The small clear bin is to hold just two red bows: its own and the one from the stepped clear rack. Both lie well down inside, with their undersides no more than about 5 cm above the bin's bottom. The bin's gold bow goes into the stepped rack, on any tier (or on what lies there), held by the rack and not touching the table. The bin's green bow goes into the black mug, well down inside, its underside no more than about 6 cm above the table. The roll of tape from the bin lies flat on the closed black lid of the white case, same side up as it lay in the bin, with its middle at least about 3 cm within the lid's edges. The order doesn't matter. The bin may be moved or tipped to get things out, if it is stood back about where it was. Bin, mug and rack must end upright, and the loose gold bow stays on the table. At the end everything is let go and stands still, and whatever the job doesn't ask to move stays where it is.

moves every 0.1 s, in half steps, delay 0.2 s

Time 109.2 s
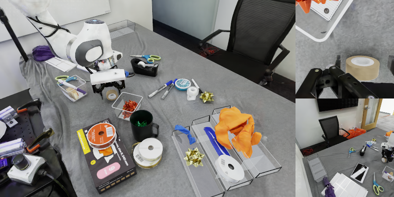C543 R450648415499600498402499479078e397495363

R504506508502500500460
R502504504502500500460
R500502502502500500460
R500500500500500500460
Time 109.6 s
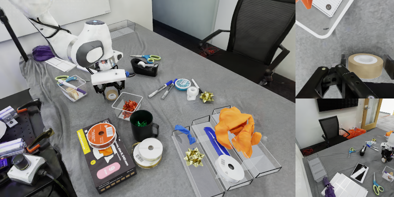C543 R450649417500600500402500479054e398496363

R498500498500500500460
R498500498500500500460
R498500498500500500460
hold
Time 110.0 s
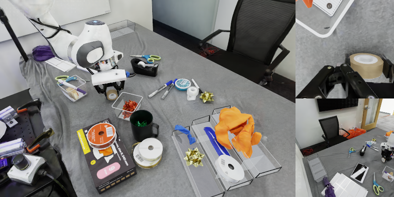C543 R450649417500600500402500479052e398496362

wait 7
R498482498
R498462498
R496436504502498502490
R492412508
R476404526510486510490
R459408541516476516490
R437422577526466522490
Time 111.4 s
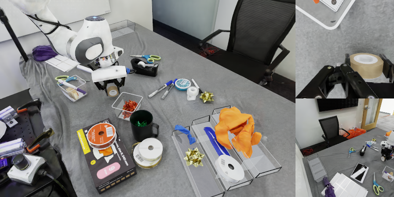C543 R452643419500600504402501479052e396494361

R420438605532460527490
R412458626535458529490
R407474640537458531490
R409486654541458533490
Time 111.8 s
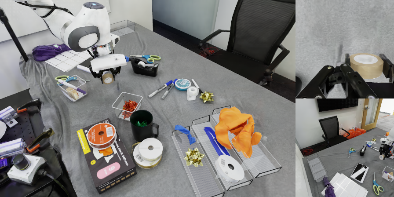C543 R445633431491598515406497466052e393492356

R413490664545456537490
R417488672549456539490
R419488677551456541490
R419486680553458541490
